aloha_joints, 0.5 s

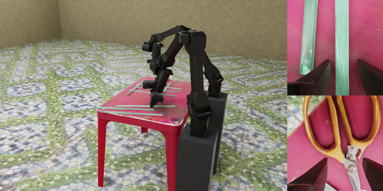R joints -17 127 104 -67 0 116, 410 -351 49, 0 0 -100, -73 68 0, 42. L joints -41 102 56 -34 -18 -61, 281 56 14, 32 13 -94, 38 -93 0, 34. Camera -128 1111 518, 37 -85 -37, -92 -40 0
[-0.710, 1.783, 0.971, -0.592, -0.312, -1.072, 0.40, -0.289, 2.218, 1.813, -1.169, -0.002, 2.033, 0.49]

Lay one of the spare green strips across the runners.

[-0.711, 1.787, 0.968, -0.591, -0.310, -1.065, 0.39, -0.209, 2.243, 1.775, -1.103, -0.001, 1.827, 0.49]
